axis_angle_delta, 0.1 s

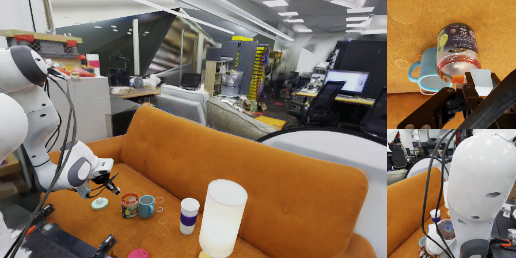R 516 176 174, 43 -16 -89, 35 94 0, 25. Camera -75 -454 820, 87 34 -34, 39 -92 7

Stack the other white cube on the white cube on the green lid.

position: 1.3 4.2 -1.0; rotation: -0.11 -0.04 0.99 4.5; gripper: 0.0
